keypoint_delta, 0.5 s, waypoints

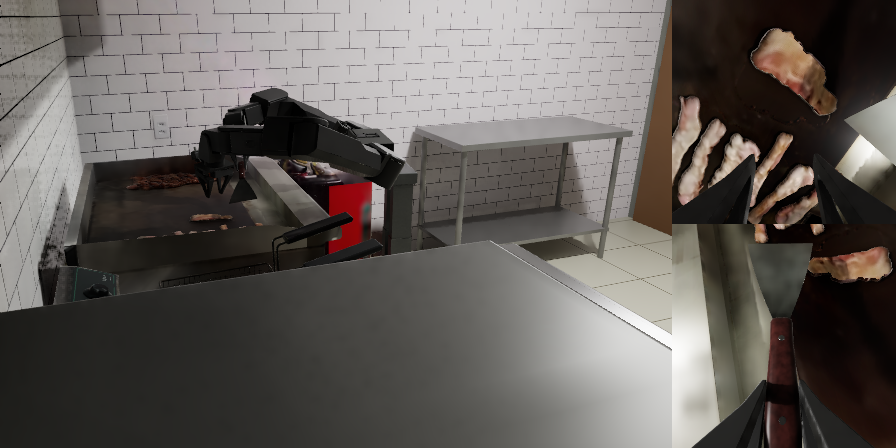R -323 508 1959, 18 80 -57, -98 15 -10, 24. L -367 520 1708, -10 99 12, 68 -2 73, 45. Base. Camera 995, 0 34 94, 100 0 0

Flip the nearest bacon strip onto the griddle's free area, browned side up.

R583512461485493487533490495 L573508457465501492528500469 B500500500
